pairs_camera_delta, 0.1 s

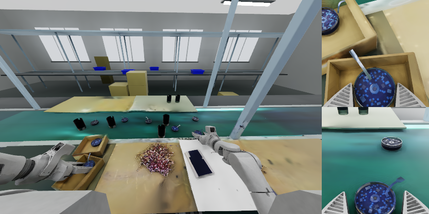R 315 222 756, -4 2 100, 100 -2 4, 86. L -413 333 499, 15 53 83, 95 16 -27, 64. Base. Camera 573, 0 -87 -50

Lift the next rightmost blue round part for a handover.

R: position x=+0 y=+0 z=+0 rotation rx=-0.1 ry=+0.0 rz=+0.0 grip=-1 | L: position x=+0 y=+0 z=+0 grip=-40 | base forward=+0 left=+0 turn_left=+0.0
